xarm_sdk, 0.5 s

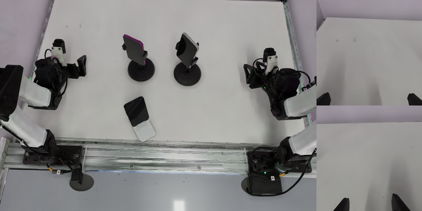R 355 -326 78, 87 32 -37, 28 -95 -16, 51. L 375 376 82, 92 -11 -37, -10 -99 6, 95. Camera -143 17 886, 37 2 -93, 3 -100 -1
right.set_servo_cartesian([355.5, -326.4, 78.1, -156.7, -66.2, -5.2])
right.set_gripper_position(454)
left.set_servo_cartesian([375.4, 375.9, 81.6, 171.3, -68.0, 2.3])
left.set_gripper_position(850)

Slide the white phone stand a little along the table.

right.set_servo_cartesian([329.2, -257.9, 82.8, -152.1, -67.9, 8.8])
right.set_gripper_position(450)
